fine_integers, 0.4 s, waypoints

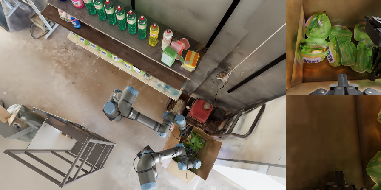R 264 -421 132, -8 61 -79, 21 -77 -61, 1. L 395 -365 279, -1 -47 -88, -92 -34 19, 0. Camera 22 -206 2099, 17 20 -96, 78 -63 0
26412,-42112,13173,-24658,-3006,56,64,39531,-36462,27898,22571,-14934,3655,0

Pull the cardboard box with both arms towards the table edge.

25292,-38395,13522,-24647,-2743,443,15,38655,-32598,28145,22479,-15046,3625,0
